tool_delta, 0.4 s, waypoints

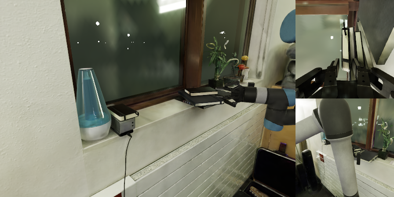R 351 235 828, -92 0 38, 0 100 0, 28. Camera 288, -1 30 95, 100 2 0

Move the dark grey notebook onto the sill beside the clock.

R499500483500500499499
